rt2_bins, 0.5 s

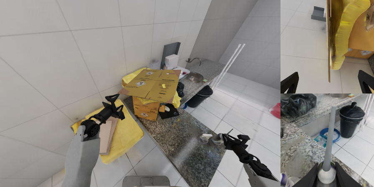R 382 -572 172, 92 -16 -35, -16 -99 1, 24. L 503 190 428, 86 -50 -8, -17 -13 -98, 89. Base. Camera 155 60 830, 72 0 -70, 0 -100 0

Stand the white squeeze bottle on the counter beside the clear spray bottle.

0 85 138 114 128 129 123 255 128 128 128 128 128 128 0 128 128 128
